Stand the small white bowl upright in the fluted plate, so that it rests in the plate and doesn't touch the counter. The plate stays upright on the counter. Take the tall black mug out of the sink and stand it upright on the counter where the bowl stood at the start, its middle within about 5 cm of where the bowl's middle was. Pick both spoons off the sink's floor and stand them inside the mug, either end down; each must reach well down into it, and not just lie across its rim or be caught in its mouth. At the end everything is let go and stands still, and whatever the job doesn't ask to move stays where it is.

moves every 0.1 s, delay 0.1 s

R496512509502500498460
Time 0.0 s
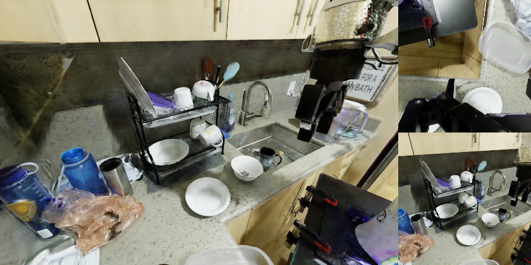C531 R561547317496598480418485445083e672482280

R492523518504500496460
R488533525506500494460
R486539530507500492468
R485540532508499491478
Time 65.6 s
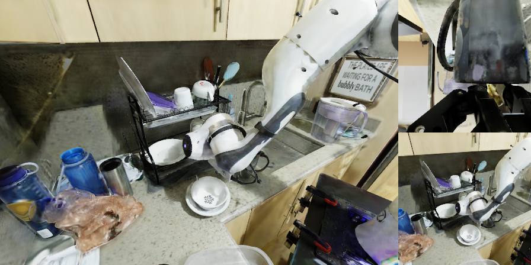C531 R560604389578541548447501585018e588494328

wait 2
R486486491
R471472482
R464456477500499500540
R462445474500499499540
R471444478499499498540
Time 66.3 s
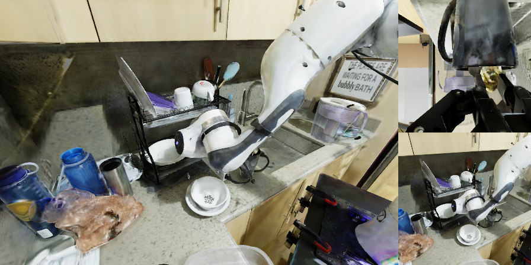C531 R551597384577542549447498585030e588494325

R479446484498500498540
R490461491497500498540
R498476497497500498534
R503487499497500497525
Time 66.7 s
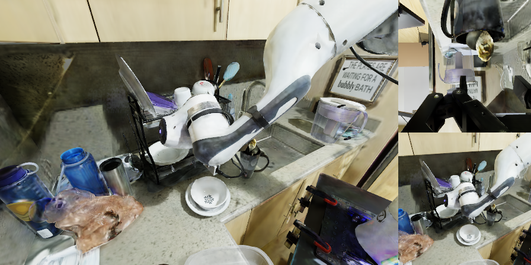C531 R544585380576543549447497585071e588492322

R505492499498500497516
R505493499498500497507
R504494499498500497500
R503495500498500498500
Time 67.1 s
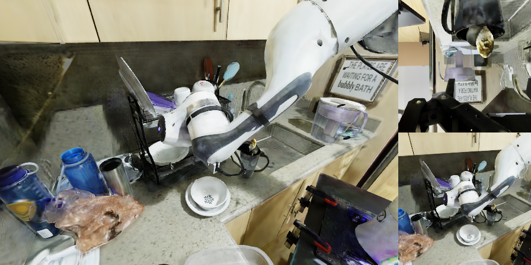C531 R545584380577541548447499585083e589492322

R502496500
R501497500
R501498500
hold
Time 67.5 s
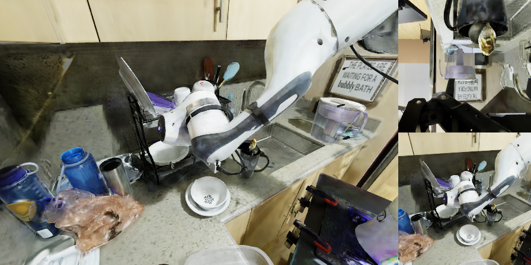C531 R545583380577541548447501585083e589492322

hold
hold
hold
hold
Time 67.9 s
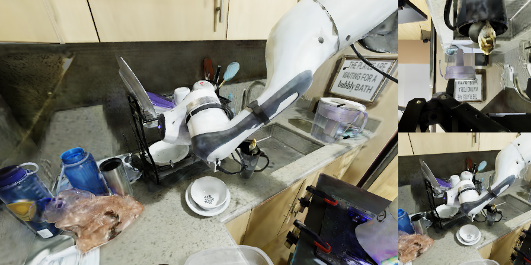C531 R545583380577542548447500585083e589492322

hold
hold
hold
hold
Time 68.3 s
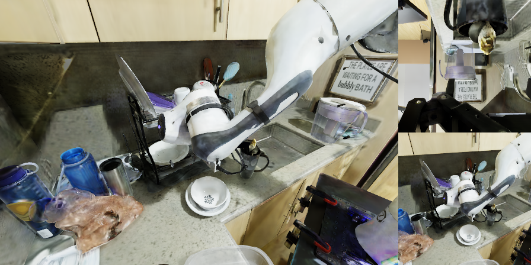C531 R545583380577542548447500585083e589492322

hold
hold
hold
hold
